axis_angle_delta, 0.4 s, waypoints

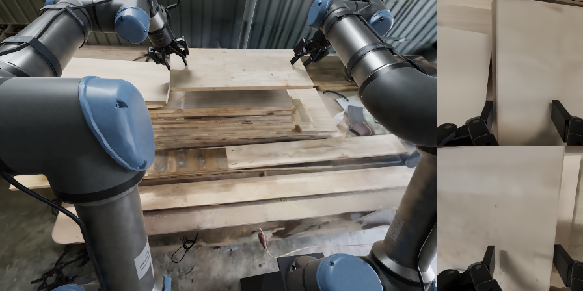R 750 -410 359, 12 35 -93, 11 -94 -33, 62. L 736 84 356, 16 -33 -93, 2 -94 33, 62. Camera 25 43 849, 55 -13 -82, -10 -99 9

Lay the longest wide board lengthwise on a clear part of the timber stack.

right position: 0.1 -2.0 -0.2; rotation: 0.86 -0.13 0.49 0.6; gripper: 6.2
left position: 0.1 -3.3 -0.1; rotation: -0.41 0.05 -0.91 1.2; gripper: 6.2
